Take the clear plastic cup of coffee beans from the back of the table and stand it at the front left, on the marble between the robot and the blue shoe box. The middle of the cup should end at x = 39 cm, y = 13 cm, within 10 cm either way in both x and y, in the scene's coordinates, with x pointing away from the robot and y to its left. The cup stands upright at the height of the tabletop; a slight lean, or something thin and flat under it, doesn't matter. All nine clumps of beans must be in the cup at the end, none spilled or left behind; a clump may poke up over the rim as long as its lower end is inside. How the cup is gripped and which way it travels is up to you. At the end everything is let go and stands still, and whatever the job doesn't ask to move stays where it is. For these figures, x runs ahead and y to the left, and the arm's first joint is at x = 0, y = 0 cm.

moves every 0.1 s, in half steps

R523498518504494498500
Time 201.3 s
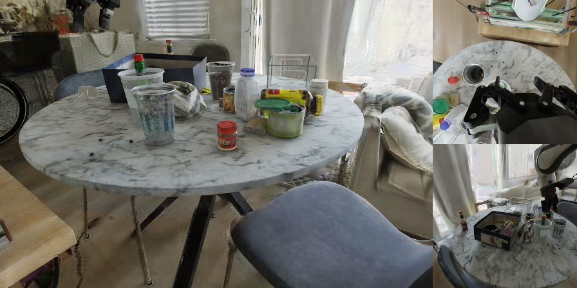C526 R430501407486595471414503551084e368389344

R547498539506486498500
R550498540506486498500
R565500550507480497500
R576502555509474496500
R570502546507476497500
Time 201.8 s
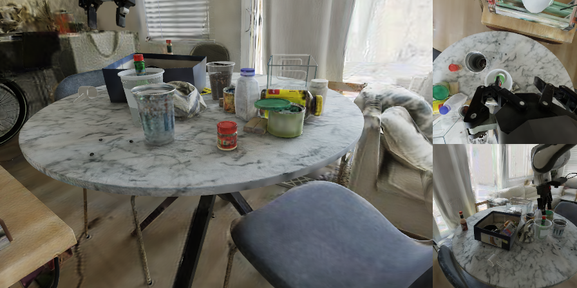C526 R437500414490596474410502543084e371389348

R575500548509472496500
R581500552511468495500
R569498544511472495500
R574498546513468494495
R580498550513464494495
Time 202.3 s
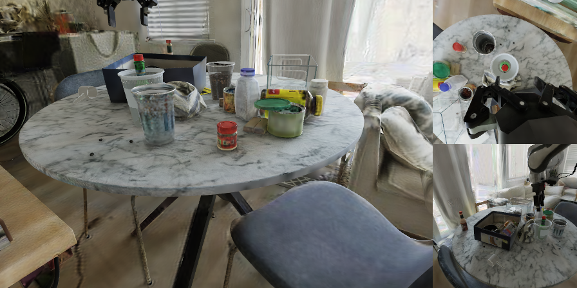C526 R448500423496598480404501527082e376391354

R568498542511468495495
R574498546513466494493
R579500553515462494494
R567500545513468494494
R572500550513466494493
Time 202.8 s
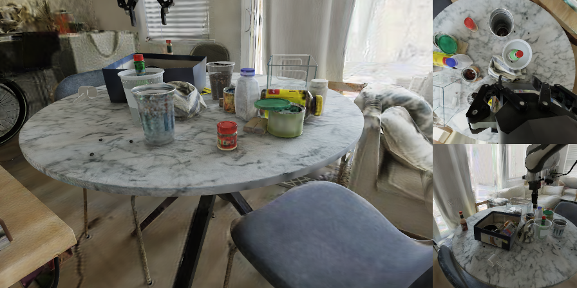C526 R460499431502599488400503507073e380392358

R575500557515462496493
R564498548514468496494
R569500553516466497493
R574502560518464497493
R562502552516470497495
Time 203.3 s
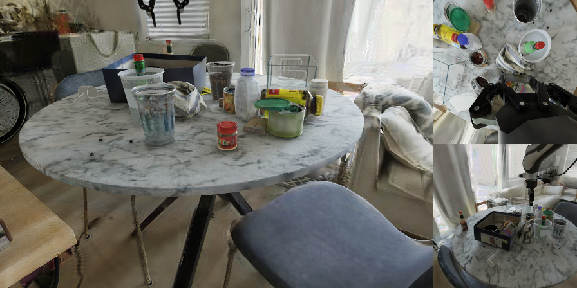C526 R471499440507600497401506486059e385395362

R568508556516468497494
R572512561516466497494
R562510552514472498494
R566518557514472496493
R569524564514472496493
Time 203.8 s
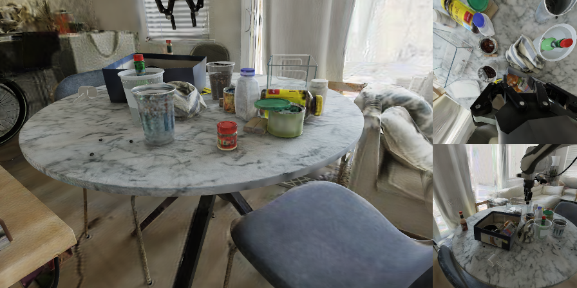C526 R481500447509599505405510470049e391399367

R557520556512476497494
R557532556513480499494
R553536551511482500494
R550538550511482500495
R539528540508488499500
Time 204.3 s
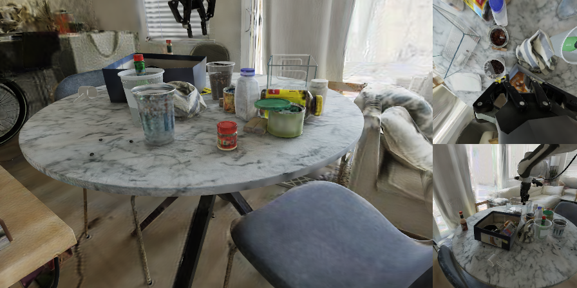C526 R489506455509599510409512460040e398404373

R530528535508492499500
R523526527506494499500
R517526525506496499500
R516524522506496499500
R515522520506498499500
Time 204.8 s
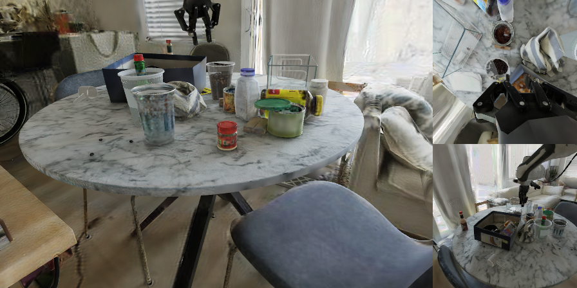C526 R492511457509599511410513458040e401408376

R514520518506498499500
R514518518504498500500
R512518519505498502500
R512514517505498502500
R511510515506498499500
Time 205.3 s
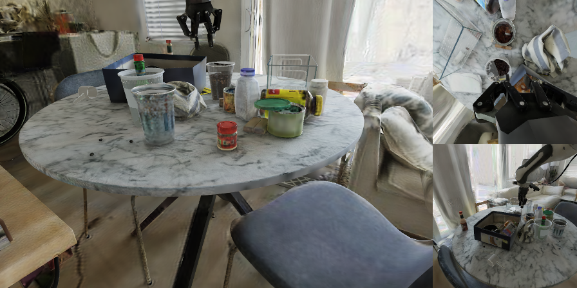C526 R493515458509599511410513458040e403410377

R508504514506498499500
R507502512506498499500
R505500511504498500500
R505500511504498500500
R506500508
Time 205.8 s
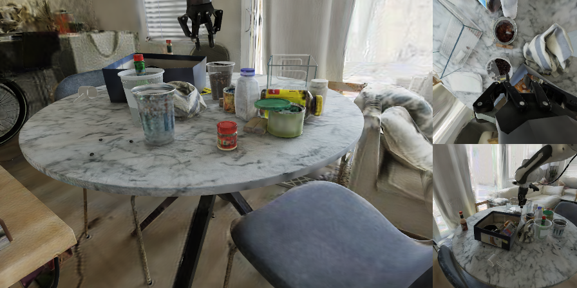C526 R494515459509599512410514458040e403410378

R504500505
hold
hold
hold
hold
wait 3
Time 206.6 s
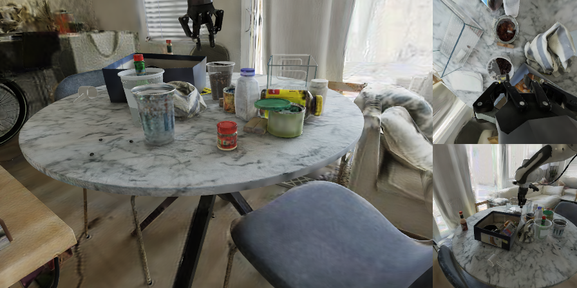C526 R495515460509599513411514458040e404411378

R502530506500500500488
R507558510500500500488
R507570512500500500490
R508586514
R511590515
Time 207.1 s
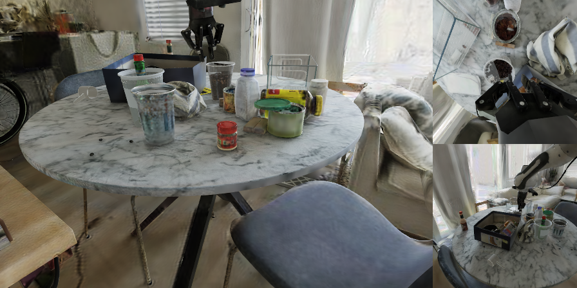C526 R495525461509599513411514457028e406415380

R511580515
R509552511500500500472
R508524508502500499472
R505504507502500499474
R503494503502500499484
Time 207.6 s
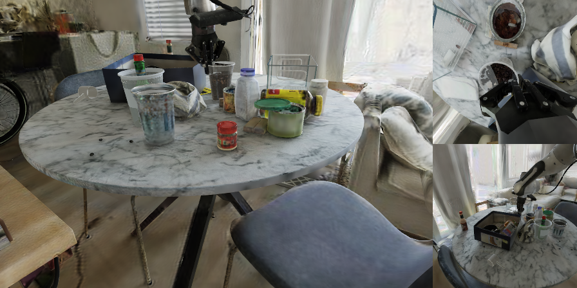C526 R496534463509599513411514458005e409419383

R501494502500500500493
R500494500
R501494502
R500496500
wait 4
R497474499
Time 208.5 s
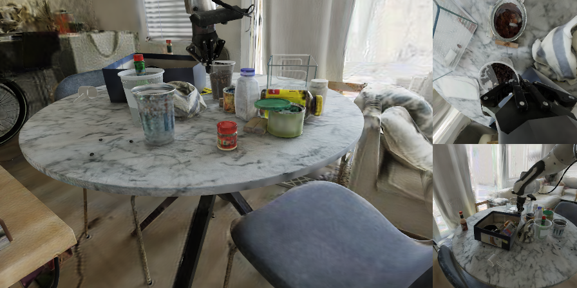C526 R497534463510599514411514458003e409419383

R497448499
R497426497
R496410495
R494430492
R493456490
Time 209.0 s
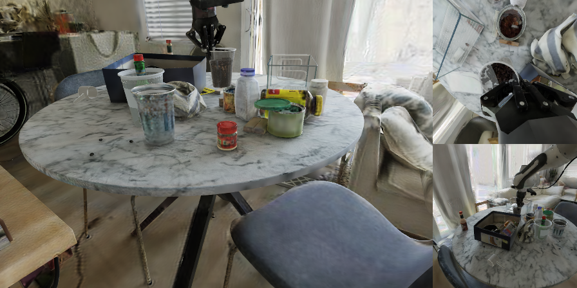C526 R497522464509599514411515457003e408416381

R493482490
R493498490
R494502492
R494500492
R495500493
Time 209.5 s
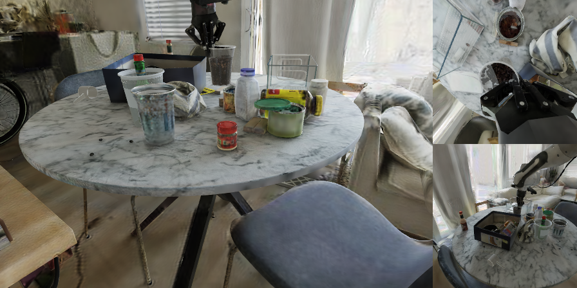C526 R497521464509599514411514457003e407415381

R495498493
R498498494
R498496496
R498494496
R499496498
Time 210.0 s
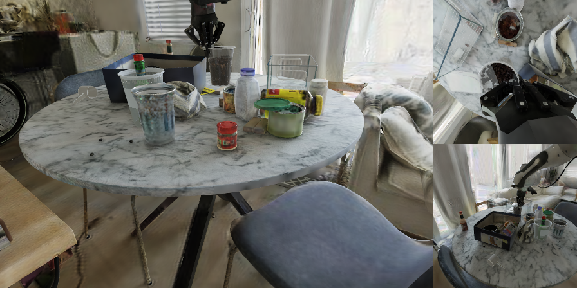C526 R496521463509599513411514457003e407415380

hold
hold
hold
hold
hold
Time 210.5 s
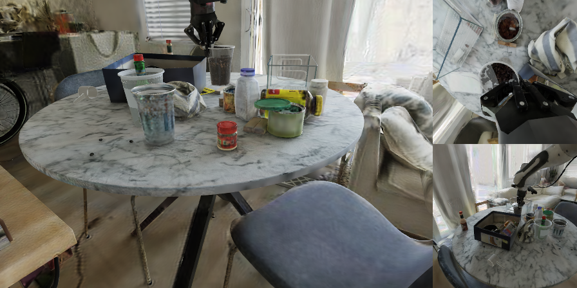C526 R496521462509599513411514457003e406414380

hold
R496458502
R493418499
R473384492
R455366487
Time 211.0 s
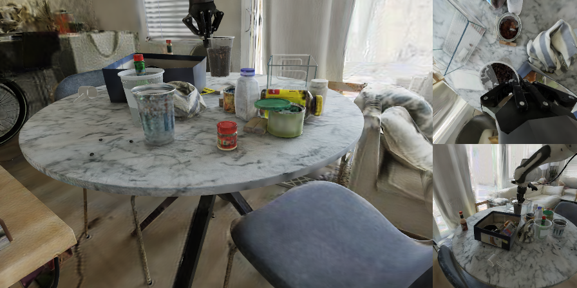C526 R495511463510599514411515458003e403411378

R424378476
R401398467
R388434461
R386460458
R395478458
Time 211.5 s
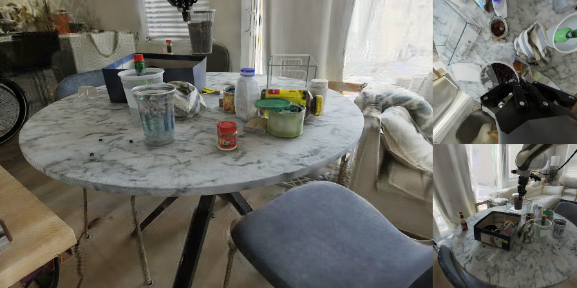C526 R479494459509599513411514458003e391399368

R399490458
R403496461
R410496467
R410496469
R409494470
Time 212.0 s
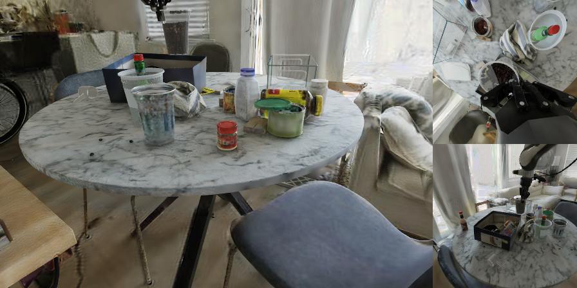C526 R462494453508599512410512457003e381393360

R413494470
R411492471
R411492471
R415492474
R413490474
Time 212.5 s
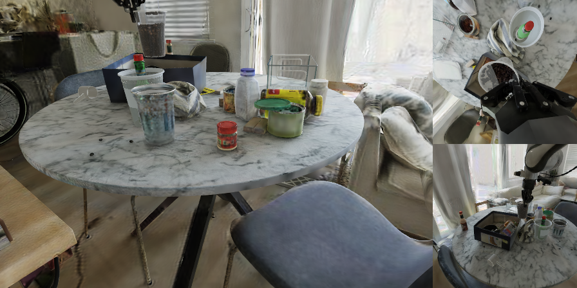C526 R444495447508599511410512457003e371390351

R412490473
R415488475
R415488475506500498497
R414488476506500498497
R416488477506500498497
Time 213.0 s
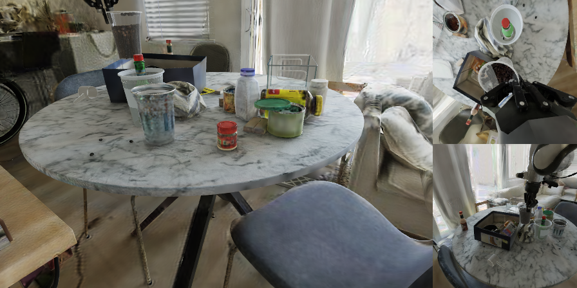C526 R428495441508599510411512457003e361388341

R413490479506500499497
R409490480508500499497
R412492483508500499497
R410498484509500501497
R409506485510502502497
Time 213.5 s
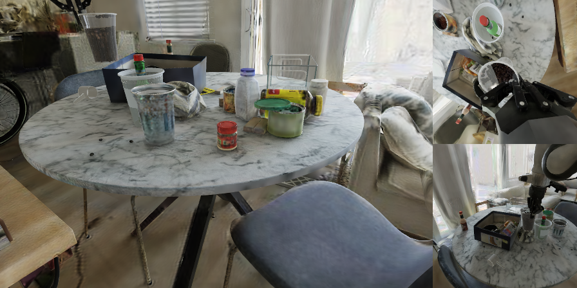C526 R412496436510599510411513456003e353389331

R412510488510502502497
R417524490508502503497
R421534493508500503497
R426538495508500503497
R435550500508500503497
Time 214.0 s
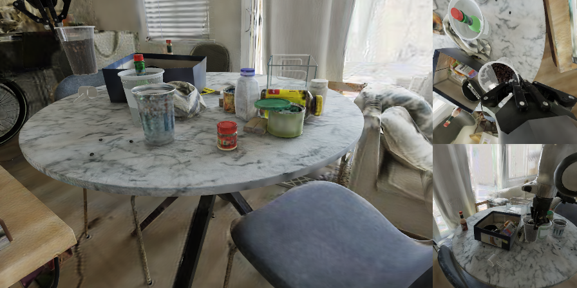C526 R398504431510599510411514456003e349391325

R441558504508502503497
R449560507508502503497
R458570509509502505497
R465576515507500506497
R472576521507500506497
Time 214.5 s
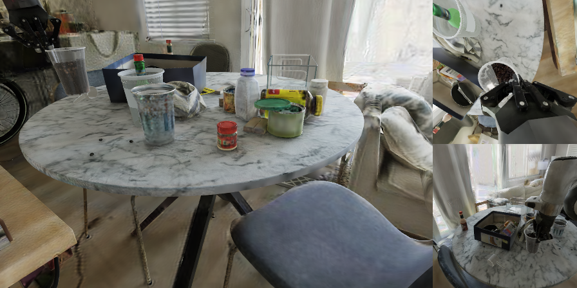C526 R391518427512599512411516456003e349390327

R478556525505502507497
R484548529505502507497
R489540531504502505497
R493536529
R497534528
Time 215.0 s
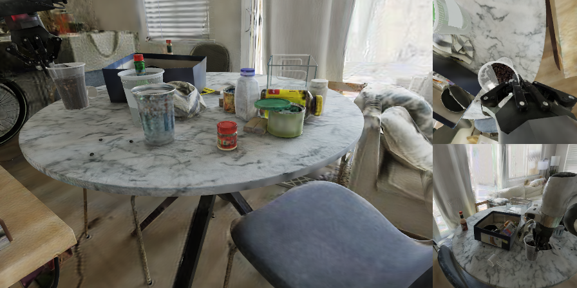C526 R388528427510599512411515457003e353389335

R500528526
R505522526
R505518526
R505518526
R504518524
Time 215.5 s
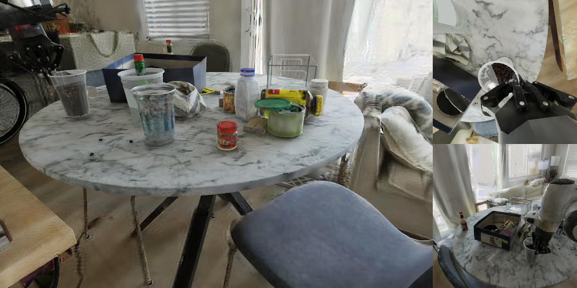C526 R388532427510599512411514457003e356389341

R504516524
R504510524
R504504524
R504498524
R504496524
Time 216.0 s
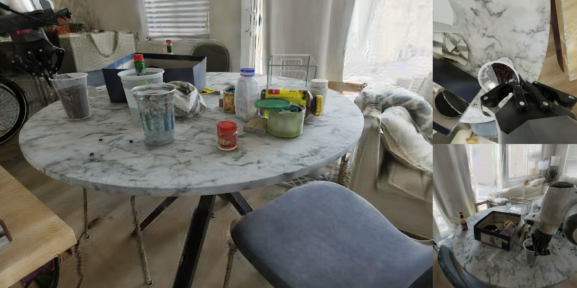C526 R388534428510599513411514457003e357389344

R503496523
R504498520
R502498514
R501500508
hold
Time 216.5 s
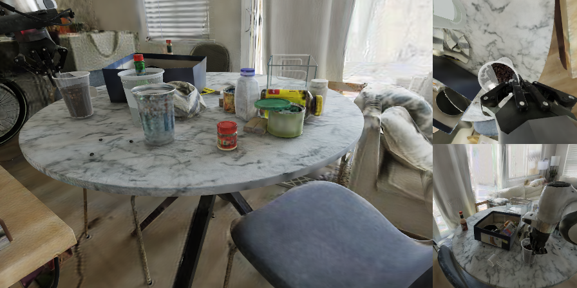C526 R388534431509599514411514458003e358389345

hold
hold
hold
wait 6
R501498497500500500537
R501498497500500500537
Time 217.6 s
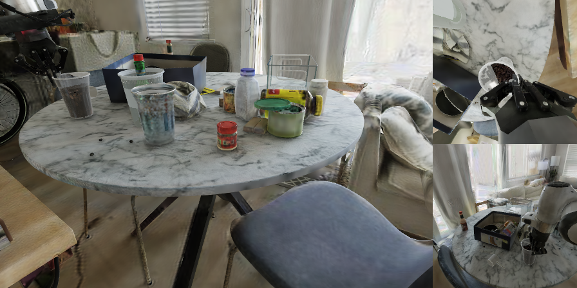C526 R388534431509599514411514458009e358389346

R501498497500500500535
R501498497500500500526
R500500496500500500518
R500500496500500500509
R500502496
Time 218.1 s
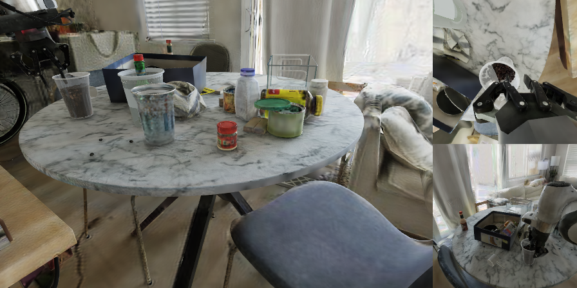C526 R388534431509599514411514458040e358389345

R498502496
hold
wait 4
R496458495
R491416489
R486378482
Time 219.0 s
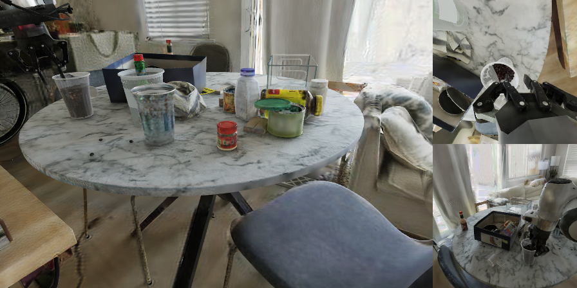C526 R388530430510599513410514459040e356389340

R481350482
R483382486
R486424488
R488468492
R491494493498496505500
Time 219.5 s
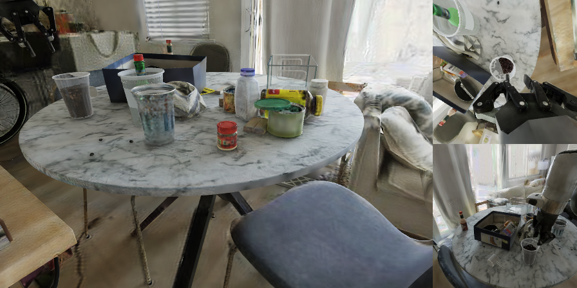C526 R387512428512598515410518459040e347392320

R491506495496496506500
R490506498497496508500
R491504499496496506500
R494502502
R495500504
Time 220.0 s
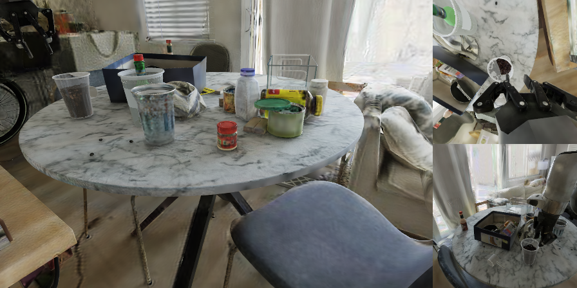C526 R386513427510599514411515457040e347392320

R499500507
R499498507
R501498506
R502498504
hold
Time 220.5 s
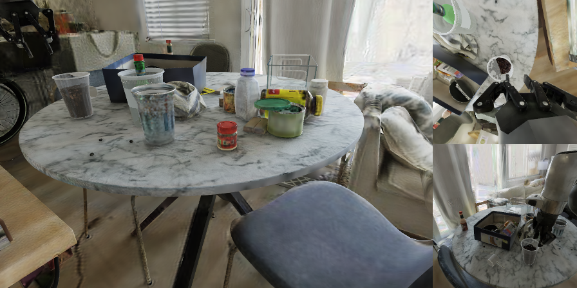C526 R386513428509599513411514457040e348392321

hold
hold
hold
hold
hold
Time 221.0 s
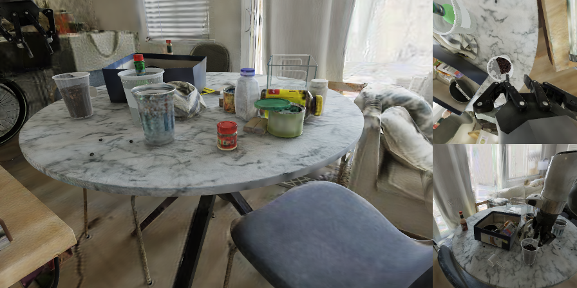C526 R386513428509599513411514457040e348392321

hold
hold
hold
hold
hold
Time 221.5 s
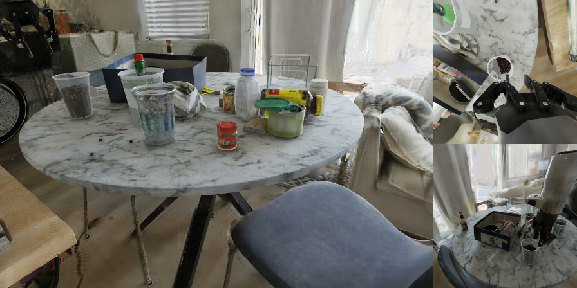C526 R386513428509599513411514457040e348392321

hold
hold
hold
hold
hold
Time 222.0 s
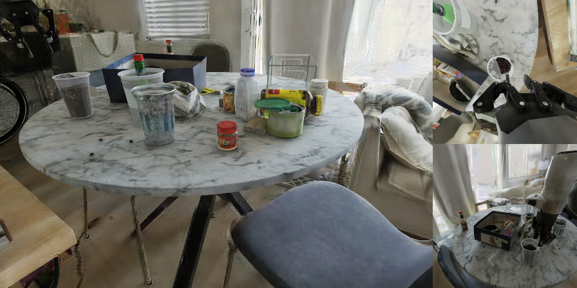C526 R386513428509599513411514457040e348392321

done
